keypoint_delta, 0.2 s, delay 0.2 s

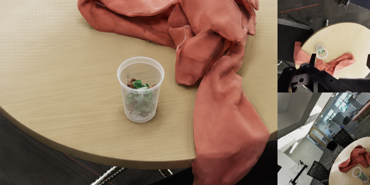R -168 162 343, -4 96 27, -67 -23 71, 88. Camera 768, 1 75 66, 100 -1 0

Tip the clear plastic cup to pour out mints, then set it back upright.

R520543506467505511500479526
